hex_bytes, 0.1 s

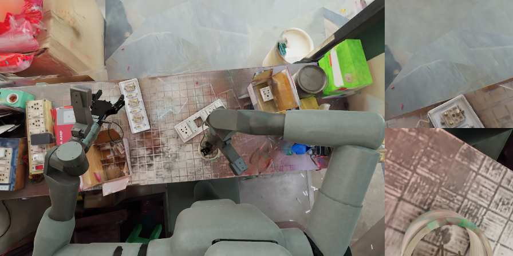R 78 863 -8, -5 95 -31, -82 -22 -52, 4. L -271 732 183, 17 58 80, 98 0 -21, 70. Camera 927, 1 100 10, 100 -1 0

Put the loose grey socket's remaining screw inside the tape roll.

7FE7FD839800800800FE9800800800800800800000
